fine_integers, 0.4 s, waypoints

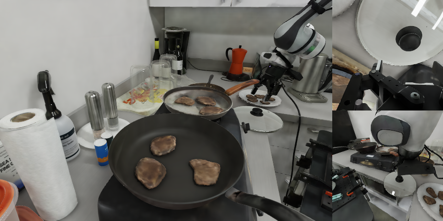R 448 -257 109, 23 31 -92, -78 63 2, 88. Camera 257 649 481, 56 -68 -48, -77 -64 1
44838,-25654,10934,-11928,25152,2663,8752

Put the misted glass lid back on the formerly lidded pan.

43437,-25044,10903,-13228,24879,2297,8760
